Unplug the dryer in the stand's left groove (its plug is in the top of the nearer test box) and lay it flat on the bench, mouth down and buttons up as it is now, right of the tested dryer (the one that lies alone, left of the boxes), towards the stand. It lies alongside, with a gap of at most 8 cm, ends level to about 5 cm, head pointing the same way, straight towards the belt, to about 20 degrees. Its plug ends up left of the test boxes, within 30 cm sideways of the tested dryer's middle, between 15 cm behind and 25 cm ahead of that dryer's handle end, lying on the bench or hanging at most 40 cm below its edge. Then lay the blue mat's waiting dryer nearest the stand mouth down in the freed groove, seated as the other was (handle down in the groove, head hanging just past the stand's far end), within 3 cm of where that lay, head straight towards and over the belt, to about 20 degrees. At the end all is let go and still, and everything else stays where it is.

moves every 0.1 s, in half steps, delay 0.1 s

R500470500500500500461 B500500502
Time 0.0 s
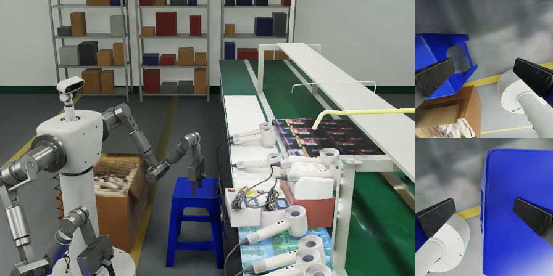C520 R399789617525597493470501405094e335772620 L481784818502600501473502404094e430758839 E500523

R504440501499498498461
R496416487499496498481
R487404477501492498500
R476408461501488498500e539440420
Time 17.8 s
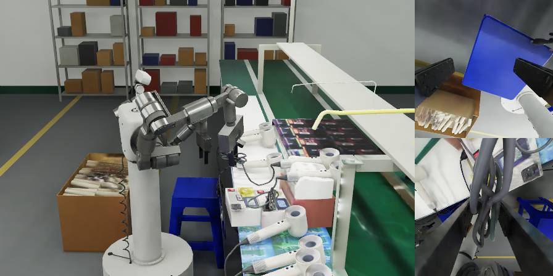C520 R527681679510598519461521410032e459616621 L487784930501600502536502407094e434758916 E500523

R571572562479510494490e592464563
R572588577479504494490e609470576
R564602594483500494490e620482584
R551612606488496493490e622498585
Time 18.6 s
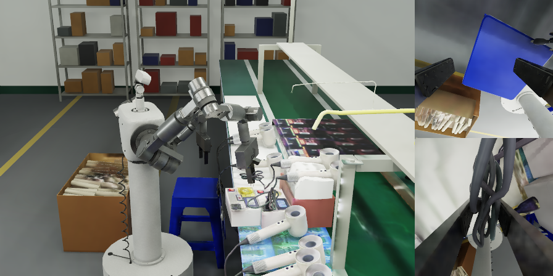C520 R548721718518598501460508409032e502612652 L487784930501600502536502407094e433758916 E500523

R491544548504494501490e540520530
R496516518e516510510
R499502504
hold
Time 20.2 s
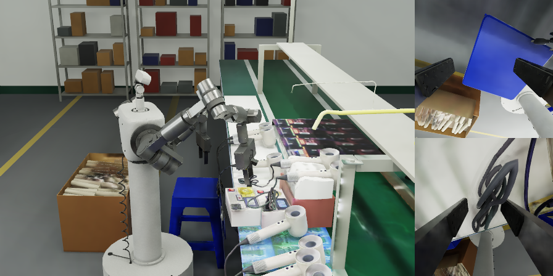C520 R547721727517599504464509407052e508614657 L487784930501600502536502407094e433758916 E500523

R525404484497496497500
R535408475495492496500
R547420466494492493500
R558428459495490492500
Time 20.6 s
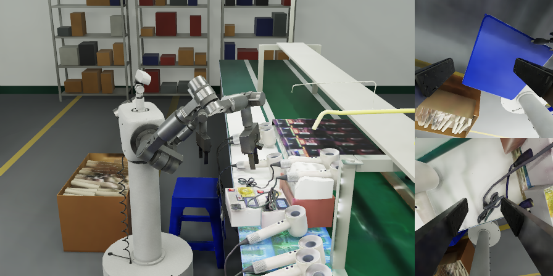C520 R553701722519598501468507405052e502610655 L487784930501600502536502407094e433758916 E500523

R564436453493490491500
R567440452491488490500
R567442452493488491500
R567442450493488491500
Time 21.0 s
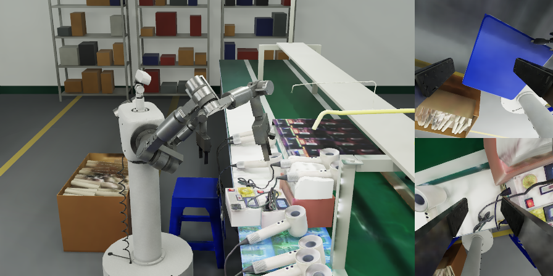C520 R567687712526597498478504403052e501610653 L487784930501600502536502407094e433758916 E500523

R567442450491488490500
R567442452493490491500
R567442452493488491500
R567442452491488490500
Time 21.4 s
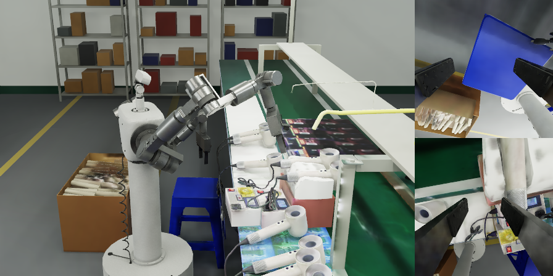C520 R583673702534594495488499401052e501610654 L487784930501600502536502407094e433758916 E500523

R567444452491488490500
R567444452493488491500
R554454462494492493500
R540466472495494496500
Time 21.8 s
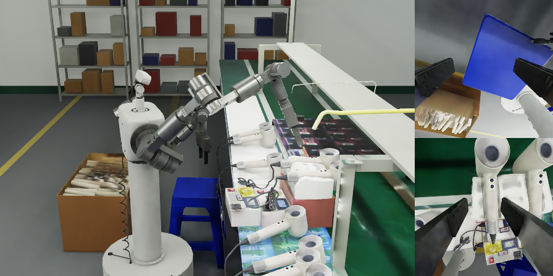C520 R597661691541591493497493400052e503610656 L487784930501600502536502407094e433758916 E500523

R520484486
R503498497
hold
hold
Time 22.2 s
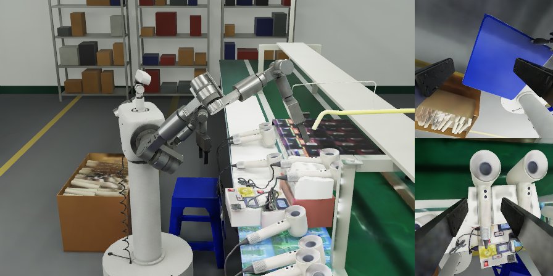C520 R601658688542590492499492400052e505611658 L487784930501600502536502407094e433758916 E500523

R506512502e508508496
R518544504499498502500e528532487
R530578500499496504500e548560473
R539590493499496502500e555580467
R542584485e549582465
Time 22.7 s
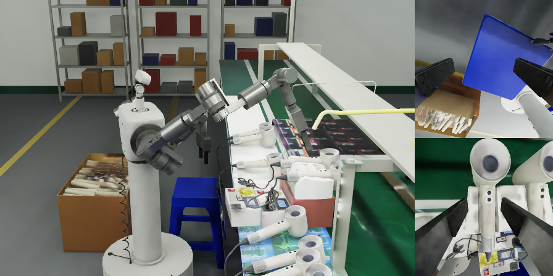C520 R605669689542591492501491400052e511619655 L487784930501600502536502407094e433758916 E500523

R535564481501500498500e537570469
R521538484501502496500e521546478
R507516492e508518490
R503504497
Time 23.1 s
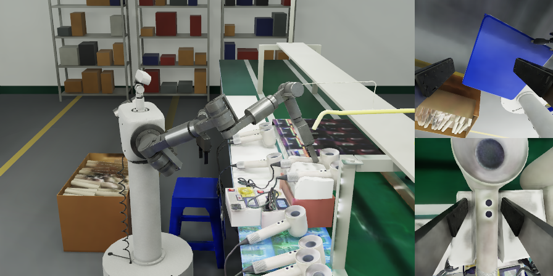C520 R611680687543590493501492400052e518631650 L487784930501600502536502407094e433758916 E500523

hold
hold
hold
R498500499499500502460
R499500497499500502460
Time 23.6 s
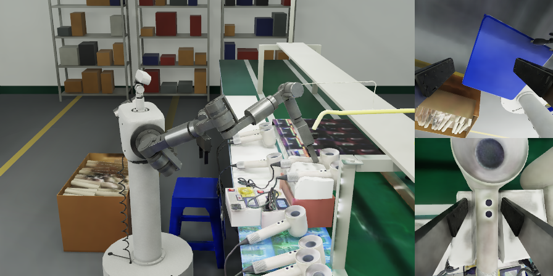C520 R611680686543590493501492400044e518631649 L487784930501600502536502407094e434758916 E500523

R500502500500500500463
R500502500500500500463
R500500500500500500463
hold
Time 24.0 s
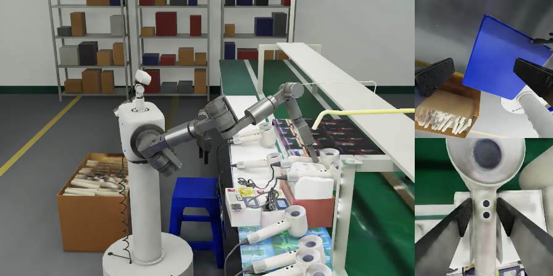C520 R612680686543590493501492400037e518631650 L487784930501600502536502407094e434758916 E500523

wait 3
R500494500
R500486500
R502468501
R503452499
R506440513
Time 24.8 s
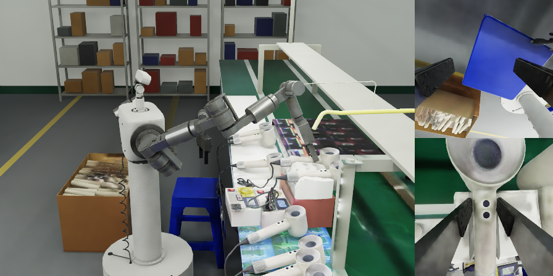C520 R611677685541591492501491400037e518630652 L487784930501600502536502407094e434758916 E500523

R507432528501500498490
R506440549500500494490
R505450562500498494490
R504460553499498496490
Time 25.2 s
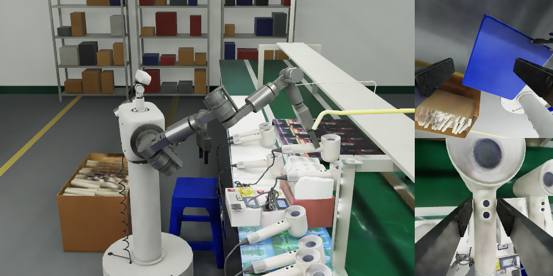C520 R613664693544590492500492400037e519624661 L487784930501600502536502407094e434758916 E500523

R502470541
R501484522
R500496506
hold
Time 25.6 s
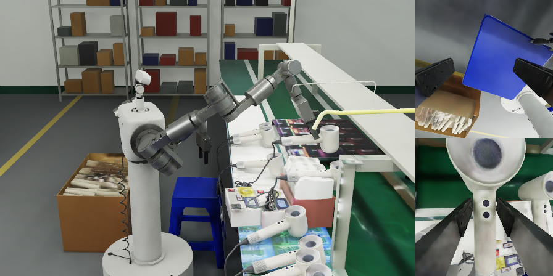C520 R613659700545589493501491400037e520621668 L487784930501600502536502407094e433758916 E500523

hold
hold
R487498519502500501490e497498497
R452498567507496505490e495492507
